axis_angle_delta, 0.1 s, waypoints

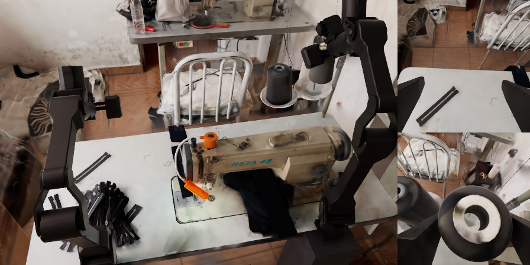R 385 -398 378, 74 -11 -66, 7 -97 25, 59. L 354 323 280, 75 -3 -66, -2 -100 2, 86. Camera -409 143 895, 70 -13 -70, -18 -98 0

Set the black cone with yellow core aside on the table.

right position: -5.3 2.5 0.0; rotation: 0.03 0.19 0.98 4.7; gripper: 1.9
left position: 0.0 0.0 0.0
